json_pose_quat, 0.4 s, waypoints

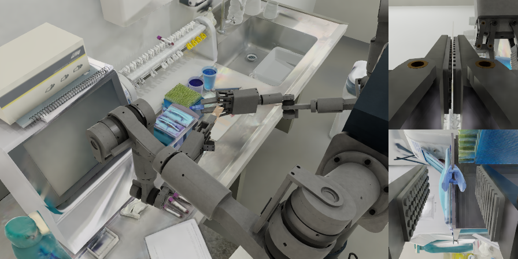R 506 -109 115, 72 70 0, 0 0 -100, 35. L 398 14 206, 16 -99 0, 1 0 -100, 1. Camera 15 649 961, 39 -55 -73, -82 -58 0
{"right": {"position": [0.506, -0.109, 0.115], "rotation": [0.651, -0.651, 0.274, -0.277], "gripper": 0.035}, "left": {"position": [0.398, 0.014, 0.206], "rotation": [0.059, -0.054, 0.706, -0.703], "gripper": 0.001}}

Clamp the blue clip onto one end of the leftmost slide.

{"right": {"position": [0.512, -0.104, 0.115], "rotation": [0.651, -0.652, 0.273, -0.277], "gripper": 0.027}, "left": {"rotation": [0.059, -0.054, 0.706, -0.704], "gripper": 0.000}}
